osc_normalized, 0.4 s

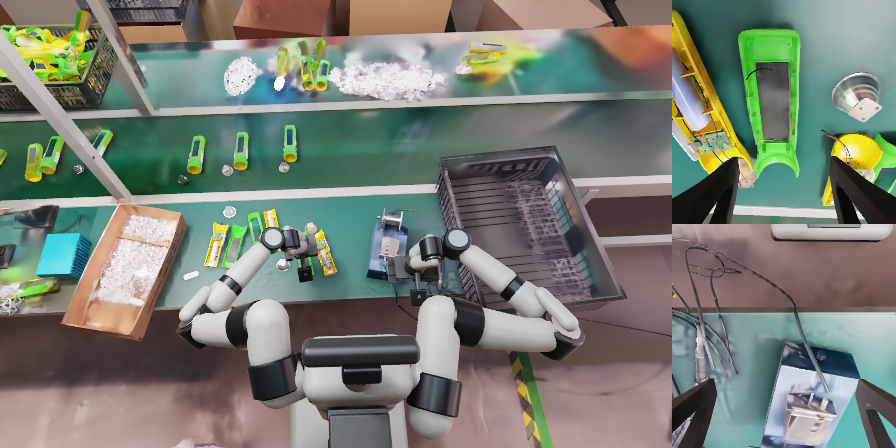R 300 -177 183, -1 0 -100, -2 100 0, 89. L 438 147 86, 24 6 -97, -19 98 2, 56. Camera -135 36 1303, 48 0 -87, -2 -100 -1

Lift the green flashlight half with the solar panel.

[0.000, 0.000, 0.000, 0.000, 0.000, 0.000, -0.98, 0.030, -0.012, -0.030, 0.003, -0.015, 0.004, -0.25]
